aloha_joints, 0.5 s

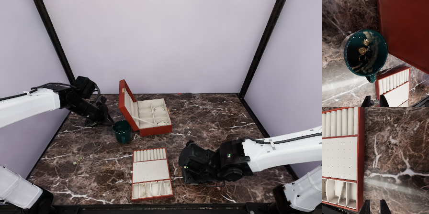R joints 81 84 49 -30 18 70, 119 -89 81, 37 33 -87, 12 -94 -31, 15. L joints -20 85 67 -46 21 -31, 311 223 157, 26 -48 -84, 4 -86 50, 12. Camera -166 5 652, 76 0 -65, -1 -100 0
[-0.350, 1.484, 1.177, -0.798, 0.358, -0.548, 0.13, 1.412, 1.467, 0.862, -0.525, 0.308, 1.222, 0.15]

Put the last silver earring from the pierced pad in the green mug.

[-0.327, 1.636, 1.135, -0.559, 0.385, -0.613, 0.08, 1.573, 1.783, 1.139, -0.492, 0.464, 1.385, 0.16]
